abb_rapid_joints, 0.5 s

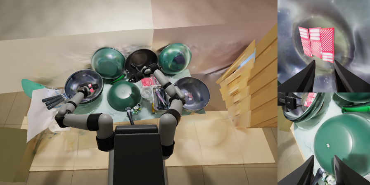R joints -46 20 -37 -81 56 67 -31, 507 37 234, -1 74 -67, 65 -51 -57, 33. L joints -41 64 -57 -88 -2 28 -32, 484 424 110, 38 16 -91, -86 -29 -41, 32. Camera -157 -1 1313, 46 -2 -89, -2 -100 1
T_ROB_R: MoveAbsJ [-45.8,20.3,-36.6,-81.4,56.1,66.9,-30.9], vmax, fine, tool0;
T_ROB_R: g_MoveTo 33.1;
T_ROB_L: MoveAbsJ [-41.3,64.0,-57.3,-87.6,-2.5,28.4,-31.6], vmax, fine, tool0;
T_ROB_L: g_MoveTo 31.6;

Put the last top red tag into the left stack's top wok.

T_ROB_R: g_MoveTo 32.3;
T_ROB_L: MoveAbsJ [-51.8,76.4,-64.0,-107.2,4.6,38.6,-33.0], vmax, fine, tool0;
T_ROB_L: g_MoveTo 32.0;
